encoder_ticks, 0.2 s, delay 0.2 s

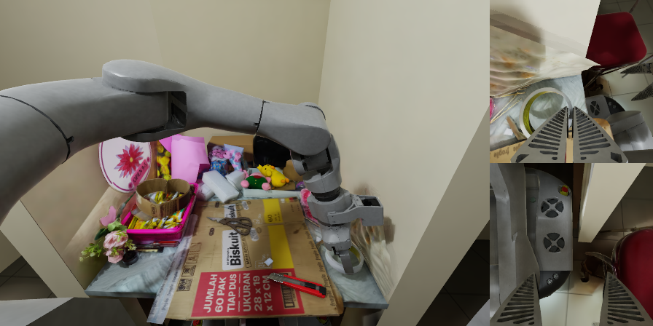R joints -165 1 8 -142 1 -42 7, -201 -270 -166, 34 0 -94, 0 -100 0, 119. L joints -15 1 104 -96 -81 54 -17, 76 -227 83, -7 -33 -94, -97 23 -1, 8. Base. Camera -249 22 567, 89 1 -46, -2 -100 -5
176,2058,2137,428,2059,1570,2133,119,1882,2054,3233,961,1124,2662,1859,8,0,0,2048

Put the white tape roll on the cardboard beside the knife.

176,2058,2137,428,2059,1570,2133,119,1874,2089,3247,948,1150,2643,1820,2,0,0,2048
